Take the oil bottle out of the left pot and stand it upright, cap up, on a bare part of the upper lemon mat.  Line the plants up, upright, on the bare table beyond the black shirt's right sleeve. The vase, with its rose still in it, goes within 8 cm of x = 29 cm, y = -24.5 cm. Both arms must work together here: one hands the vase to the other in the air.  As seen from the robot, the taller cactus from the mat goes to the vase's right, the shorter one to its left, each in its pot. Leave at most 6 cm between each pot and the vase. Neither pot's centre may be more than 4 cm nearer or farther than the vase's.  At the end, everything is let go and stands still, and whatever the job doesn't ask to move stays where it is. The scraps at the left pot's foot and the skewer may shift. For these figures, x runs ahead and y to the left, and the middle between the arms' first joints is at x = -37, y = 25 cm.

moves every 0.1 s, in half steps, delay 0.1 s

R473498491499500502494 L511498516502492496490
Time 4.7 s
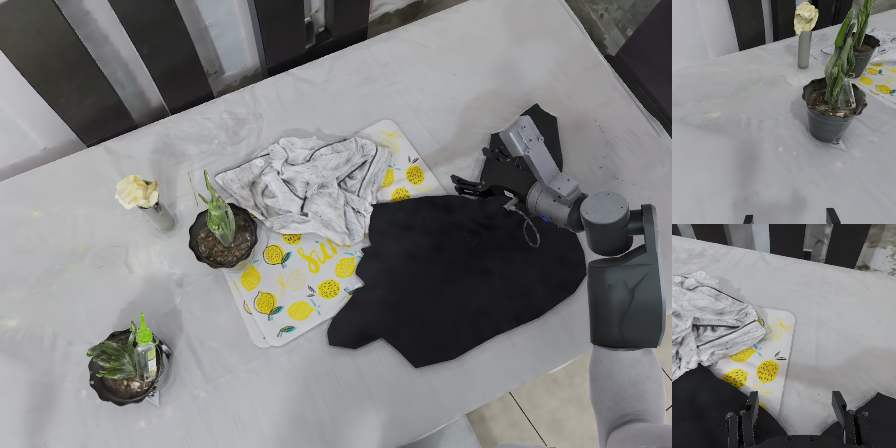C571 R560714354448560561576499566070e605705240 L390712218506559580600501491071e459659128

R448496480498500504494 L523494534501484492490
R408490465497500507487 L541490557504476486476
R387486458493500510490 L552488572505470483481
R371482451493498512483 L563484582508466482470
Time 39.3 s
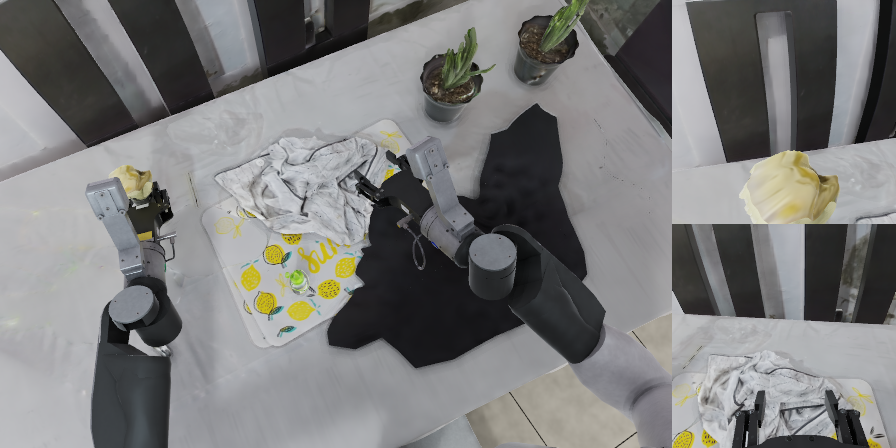C571 R511699344439538569577507564057e615698257 L418710341474542587596501529038e439687203

R418510469509458493500 L498494499
R438508478507468494500 L497496501
R455506487504478495500
R479506498502490496500
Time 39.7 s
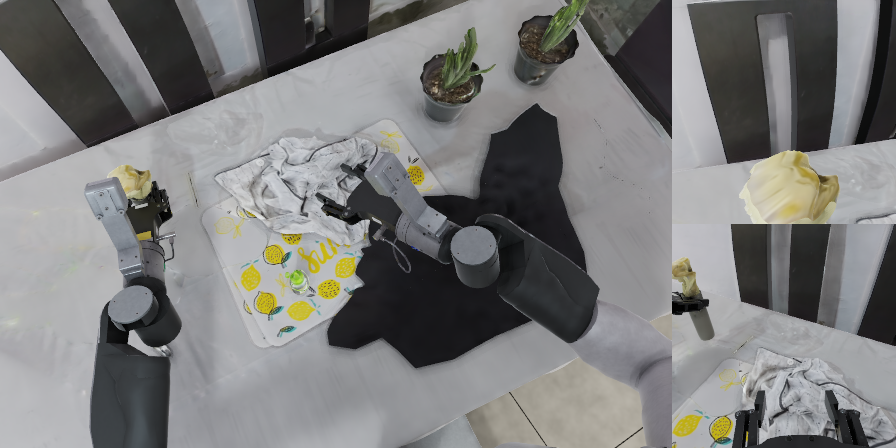C571 R497699338425537554559501581057e616695265 L418709341474542587596501529038e439687203

R495504502
R503506503
R503508503
R503506503
R501506503
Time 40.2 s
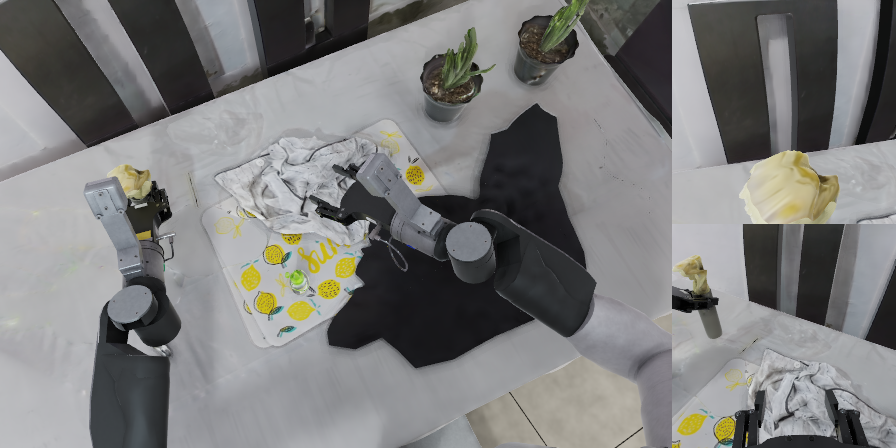C571 R496699339424538553558500582057e616694266 L418709341474542587596501529038e439687203

R502504501
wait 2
L521486502500506500490
L539470506500510500490
L567446511501516498490
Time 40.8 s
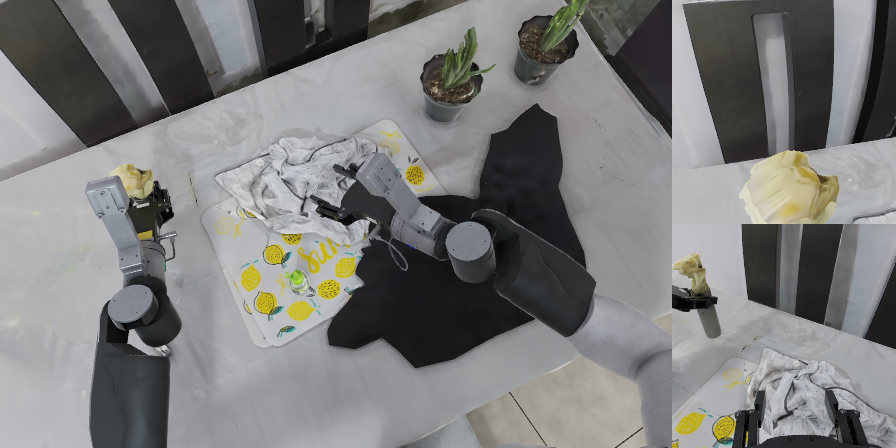C571 R497700339425538554558500582057e616694266 L422707341477543587597500526038e438686204

L586434513500520500490
L601434518502524501490
L614444519502524501490
L623468518503524499490e523512527
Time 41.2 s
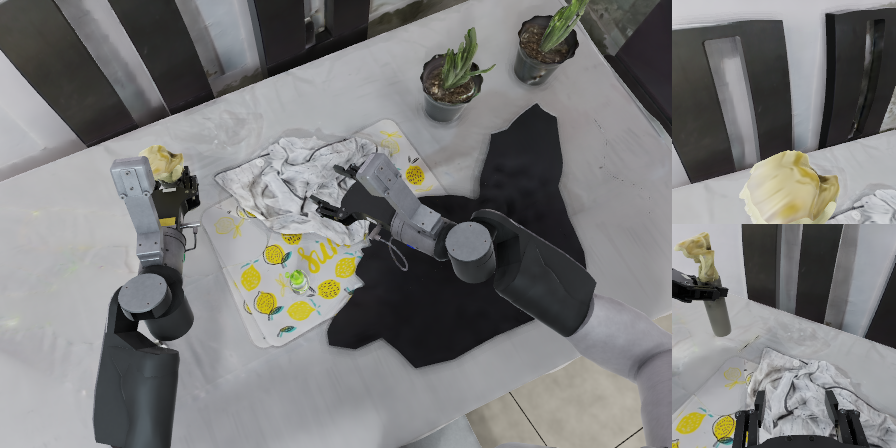C571 R497700339425538554558500582057e616694266 L440696344490543589599500511038e439686207

L628482521503524499490e529516528
L629496519500524500490
L629498519500524500490
L621494517500522500490
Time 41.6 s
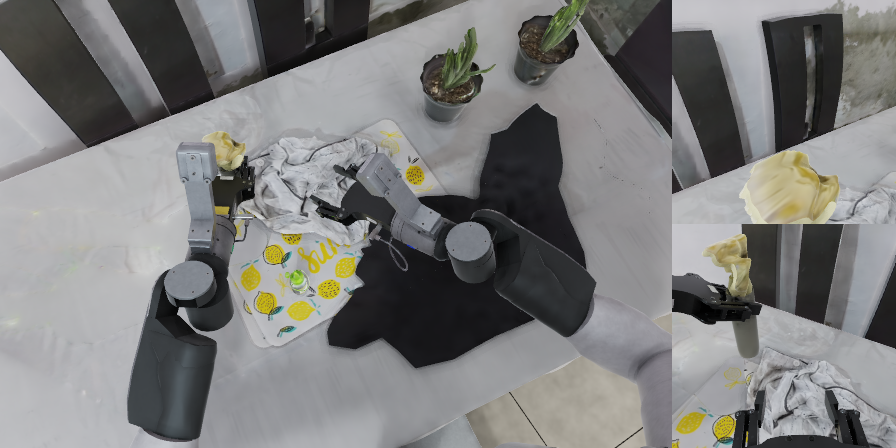C571 R497700339425538554558500582057e616694266 L465694348505543590600500495038e443687213

L616496515500522500490
L590498513502518501490
L565500511502512501490e526510520
L530500506e520510509
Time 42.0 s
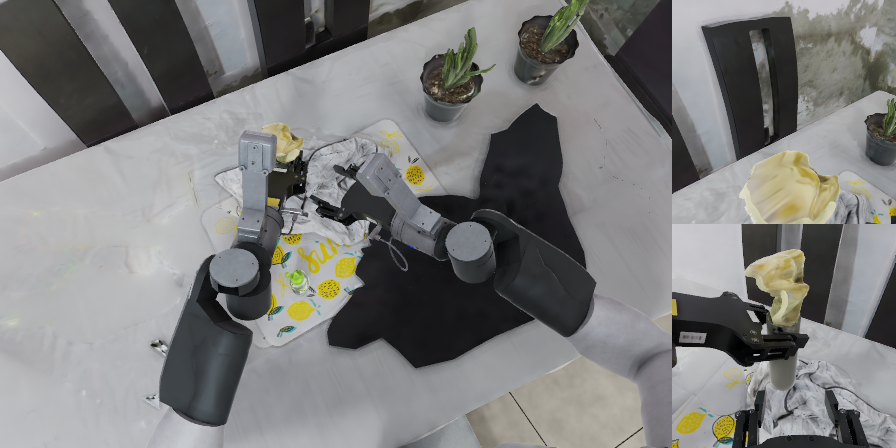C571 R497700339425538554558500582057e616694266 L483693350515542589598501483038e447688218

L513502501
L498504499
L501504498
L501504498
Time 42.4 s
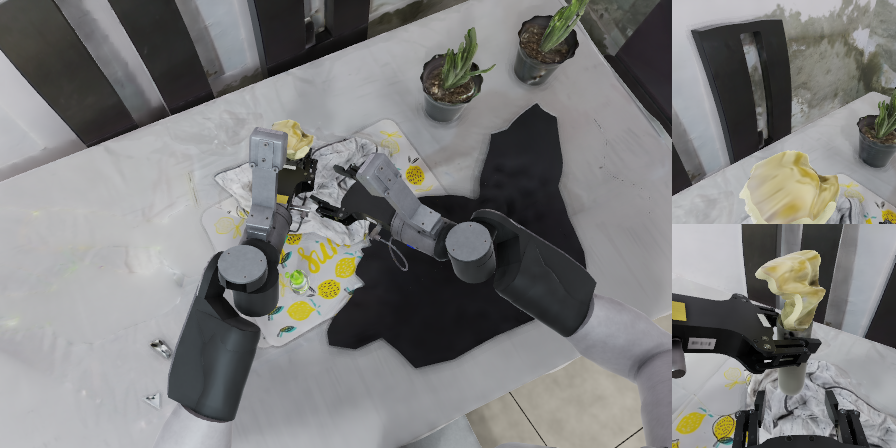C571 R497700339425538554558500582057e616694266 L484693351516542589598501482038e449689219

hold
hold
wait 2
R478512515
R457524529
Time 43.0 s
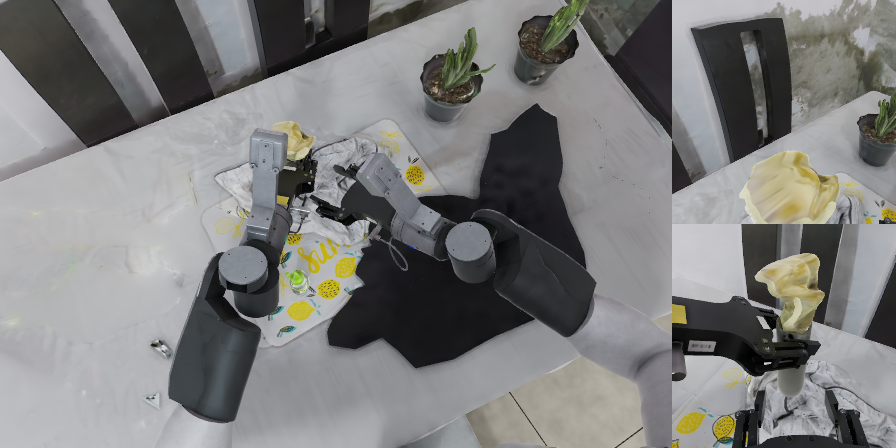C571 R496701340425539554558500581057e613694267 L484694351516542589598500482038e449689219

R440526537
R435524540
R444518535
R456512527
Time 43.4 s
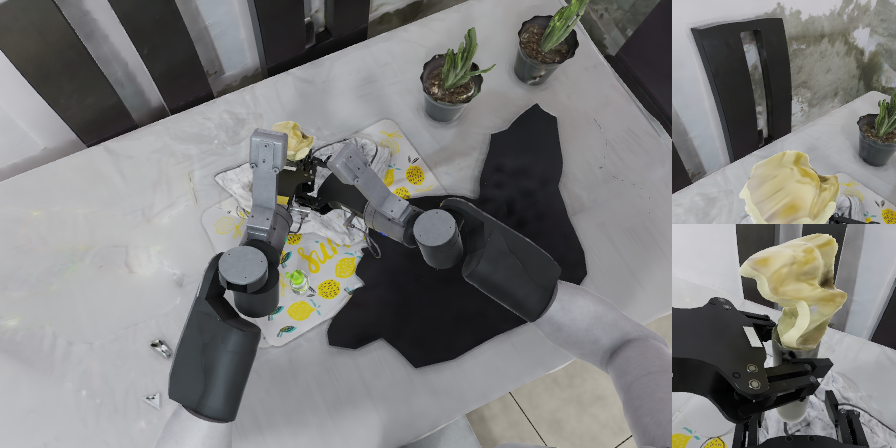C571 R485707347425539554558500581057e605696271 L484694351516542589598500482038e449689219

R476502516501498503460
R489498504501498503460
R497496501502500501460
R498496499502500501463
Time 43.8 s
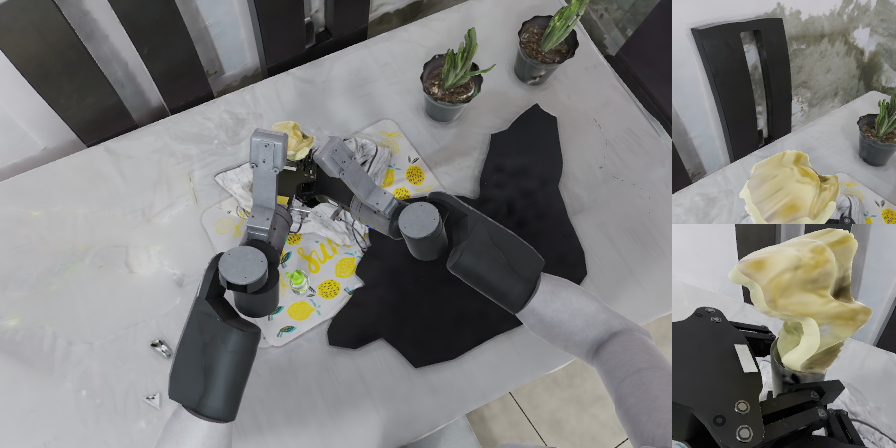C571 R482708349424538553558501582037e601696273 L484694351516542589598501482038e449689219

R498496499502500501463
R498496499502500501463
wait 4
L500500500498500499521
L500500500498500499521
L500500500500500500518
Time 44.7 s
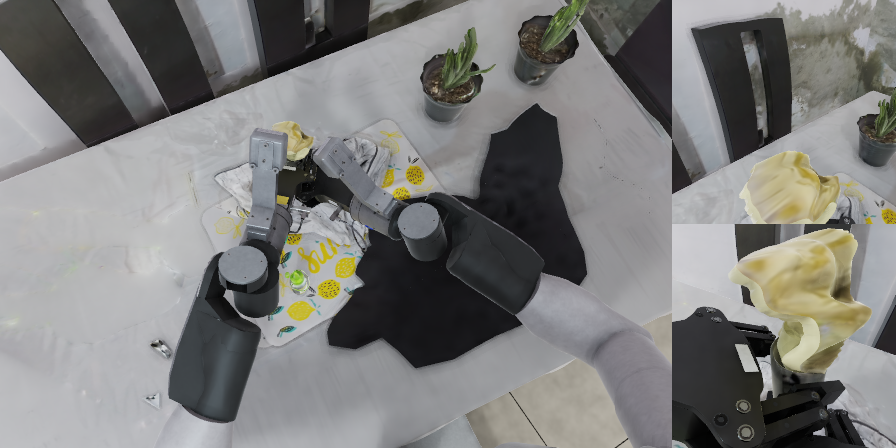C571 R482707349424537554558500582037e601696273 L485694350516543589598500482053e449689219

hold
hold
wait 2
L496490479
L490480457
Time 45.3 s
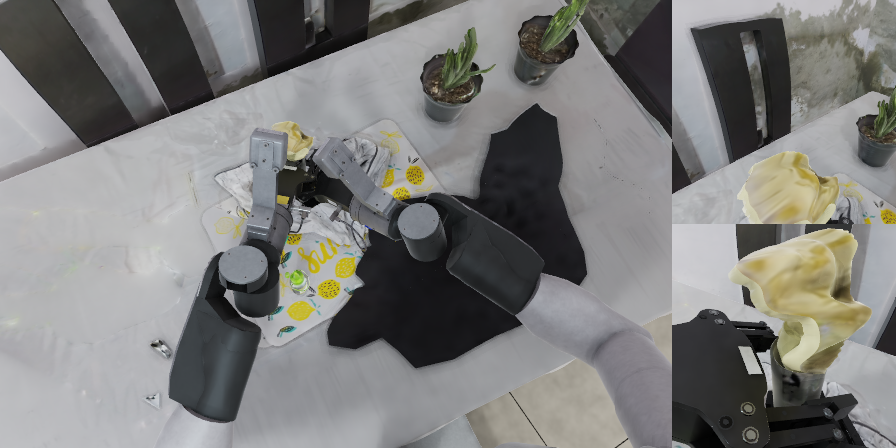C571 R482708349424537554558500582037e601696273 L484692349516542589598501482057e448689217

L486474437
L483474427
R525500507500502500490 L474476415
R554500512500506500490 L465482404
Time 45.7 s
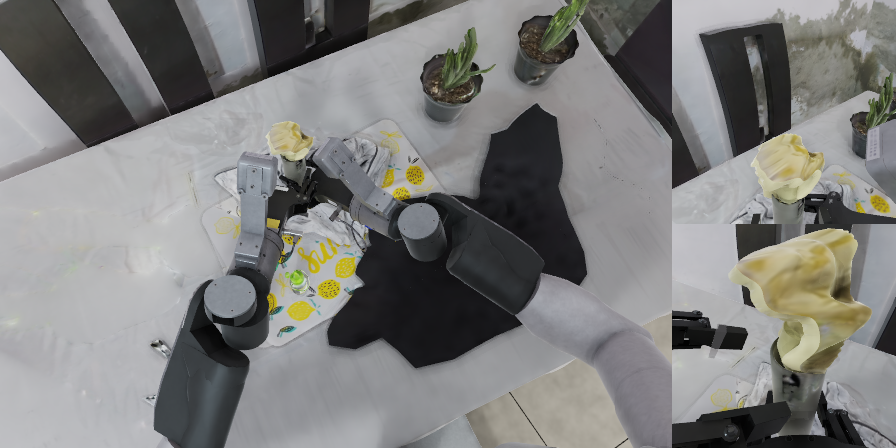C571 R483708349424537554558500582037e603695272 L481687335517542589598500482057e444690207

R593498523501512498490 L465490420
R615498526500514500490 L472494438
R631498530500516500490 L488498467
R633502529501516498490 L497502488
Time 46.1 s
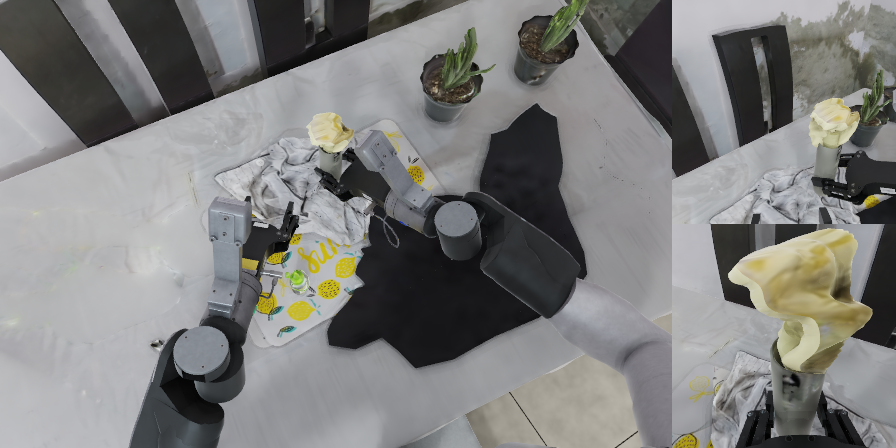C571 R503707354429537560565501576037e615694267 L475685323516542589598501482057e440689196

R633502531501516498490e569484451 L502504496
R632506533501516498490e561484450
R632508537501516498490 Le487490499
R630512541501516498490 Le487488501
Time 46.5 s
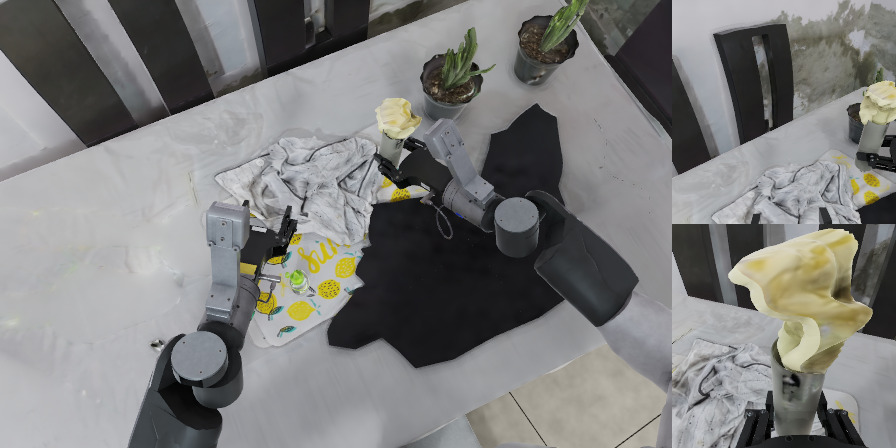C571 R529707360436537567573501569037e628690260 L476685323517543589598500482057e440689194

R630514547501516498490
R629518549499516497490
R628518553499516497490e524488475
R624518556501516498490e513494480
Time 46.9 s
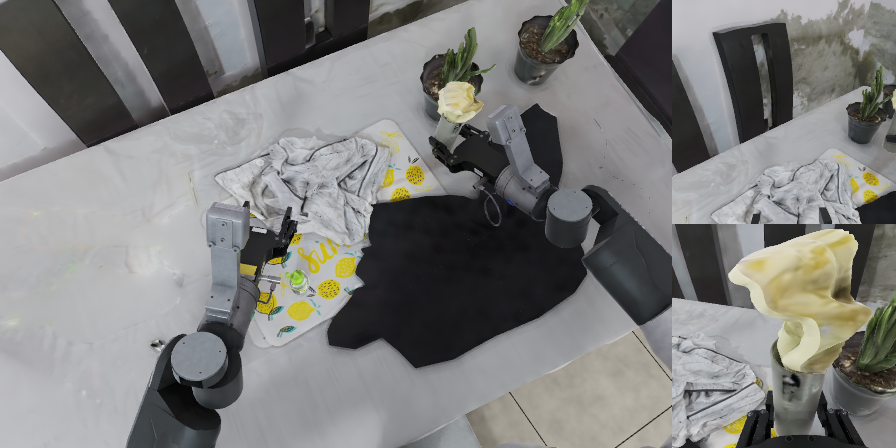C571 R553710370443538573579500561037e636685255 L476685323516543589598500482057e439688194

R623518558500518500490
R624518556500518500490
R619518562501516498490
R612522568501514498490 Le488490502
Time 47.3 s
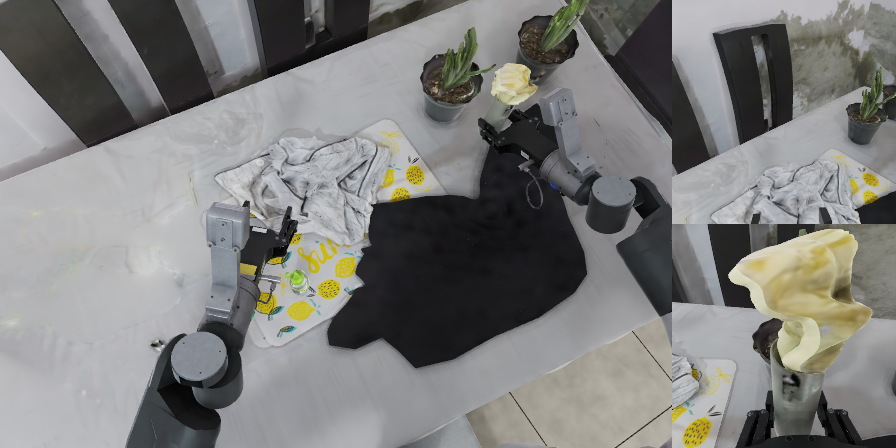C571 R577715381452538579585501552037e637684255 L476685323516542589598500482057e438687194

R572522581502512501490 Le488488502
R537526592502510501490e453516564
R493524591e438520573
R475520587
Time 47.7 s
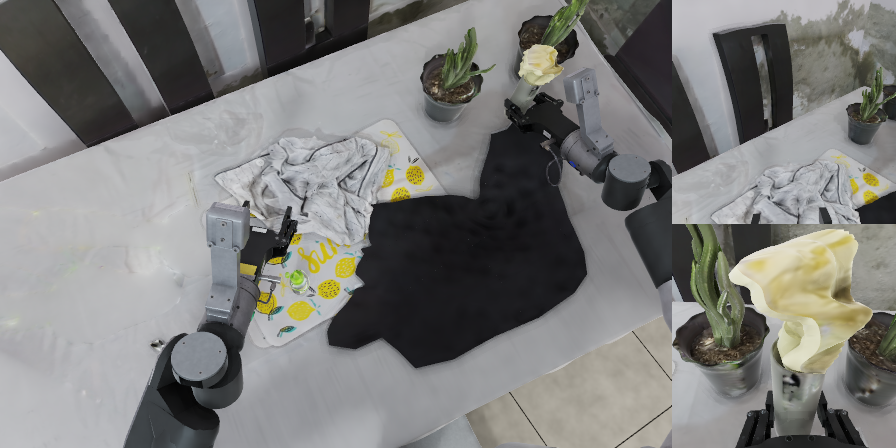C571 R587722397457539582588500547037e631684264 L476685323516542589598500482057e437686194

R465516581
R469518578
R471520568
R473520558
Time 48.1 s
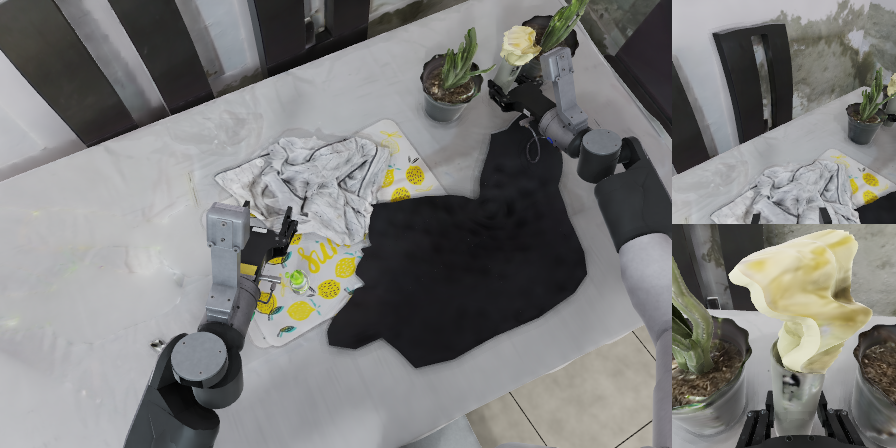C571 R581728411457538582588500547037e619685277 L476685323516542589598500482057e437686194

R482522538
R489522521
R498512510
R498502506
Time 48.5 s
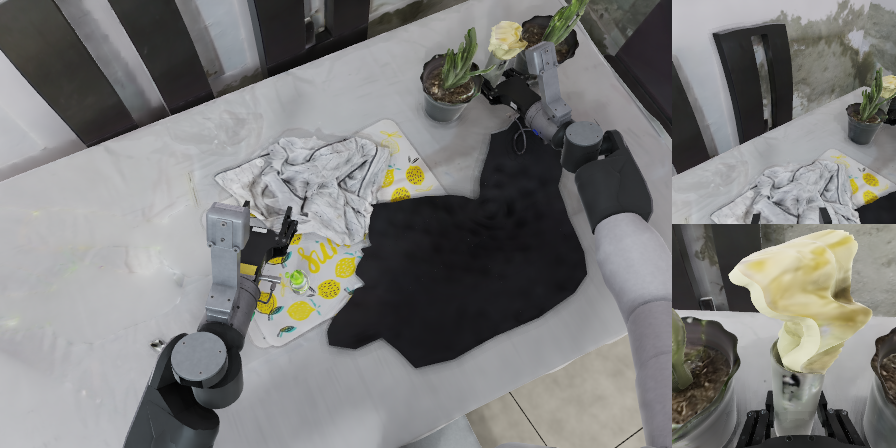C571 R578734415457538582589501546037e611684284 L476685323516542589598500482057e437686194

R500494504
R499494502
R499494502
R499496502
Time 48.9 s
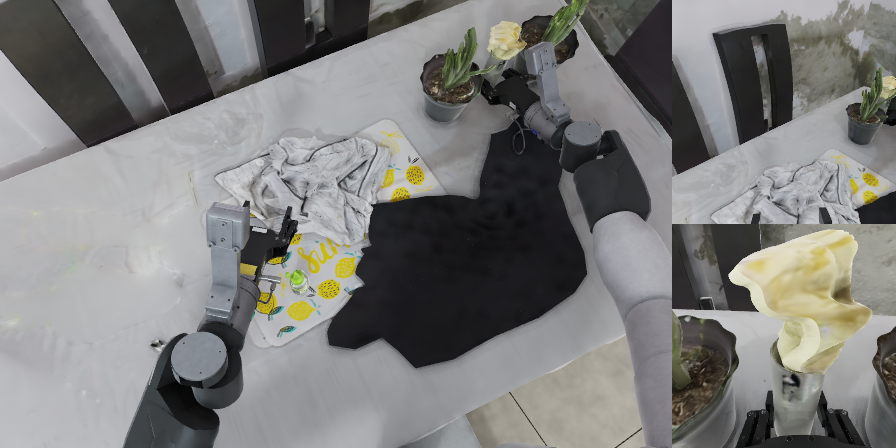C571 R578733416457538582588501547037e610683285 L476685323516542589598500482057e437686194

hold
R502498501501500498517
R500498500501500498517
R502498501500500500516
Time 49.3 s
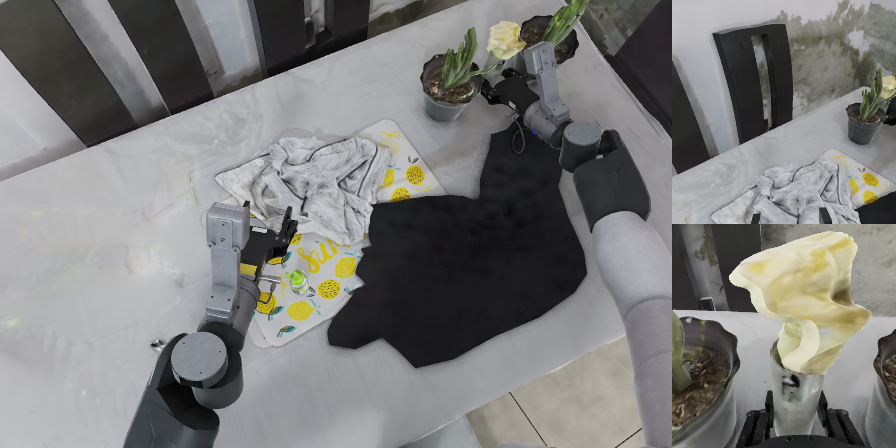C571 R578732416457537582588500547050e610683285 L476685323516542589598500482057e437686194

R503504499
hold
hold
hold
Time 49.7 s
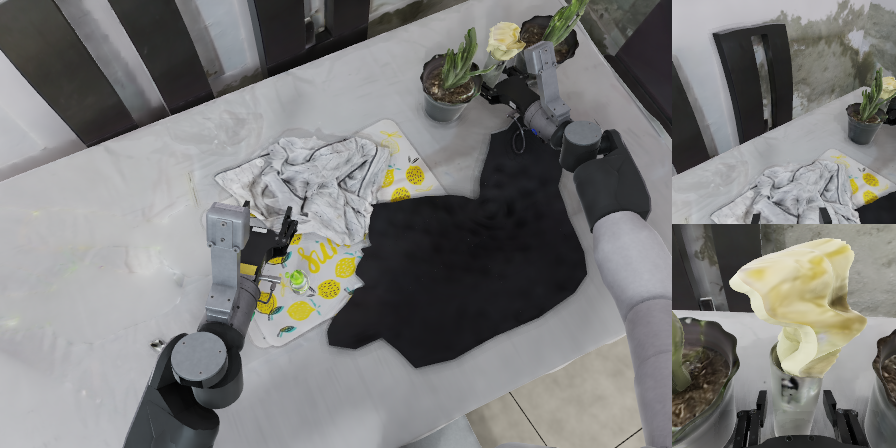C571 R578733416457538582589500547053e612684283 L476685323516542589598500482057e437686194

R511490481
R522480459
R537478435
R541478424
R547472411
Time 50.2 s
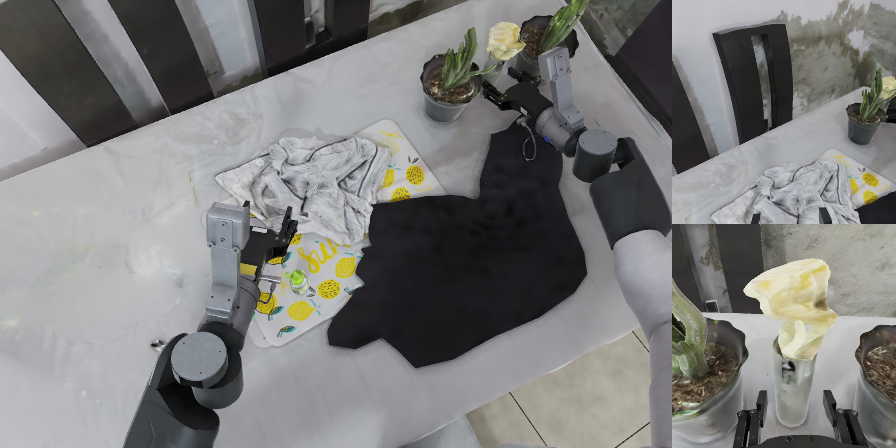C571 R583727406457537582589501546053e623685273 L476685323516542589598500482057e437686194

R551468402
R544478419
R533488438e539492440
R519498467e514500467
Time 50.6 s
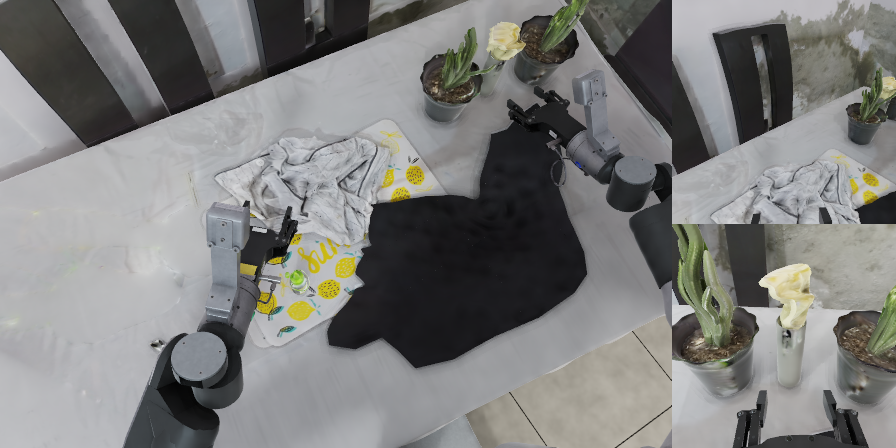C571 R591720391457537582588500547053e635684260 L476685323516542589598500482057e437686194

R506502485
R500506496
hold
hold
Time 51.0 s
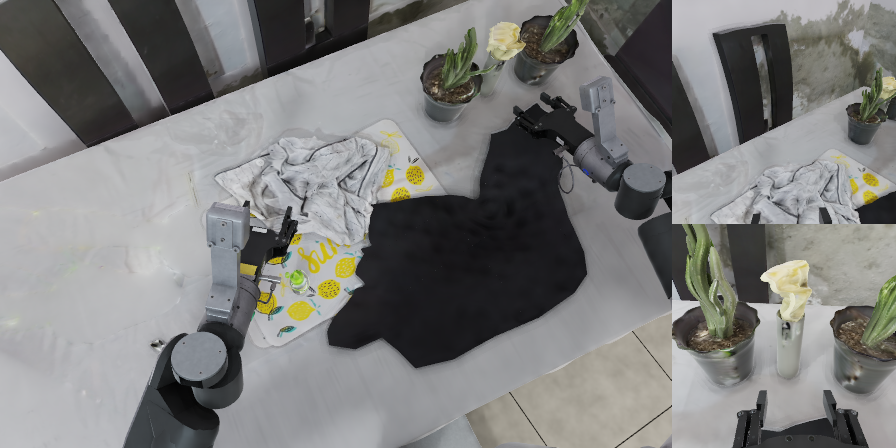C571 R592720389457537582588500547053e637683256 L476685323516542589598500482057e437686194

R501504498
hold
hold
hold
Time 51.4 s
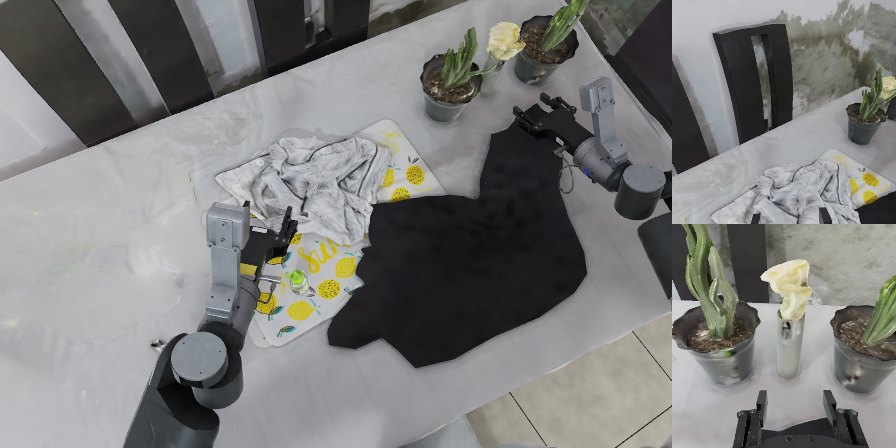C571 R592720389457537582588500547053e636684256 L476685323516542589598500482057e437686194

hold
hold
hold
hold
